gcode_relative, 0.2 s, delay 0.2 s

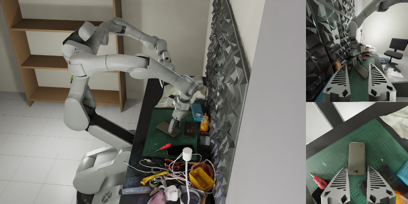R 493 -54 37, -20 13 -97, 57 82 0, 72. L 449 138 218, 24 -91 -35, -97 -26 0, 85. Camera 525 -1549 1244, -9 82 -56, 99 11 0

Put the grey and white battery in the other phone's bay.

T1 G91 G1 X-4.6 Y3.0 Z1.2 A0.3 B0.3 C0.0 S85.9
T2 G91 G1 X0.0 Y0.0 Z0.0 A0.0 B0.0 C0.0 S85.9
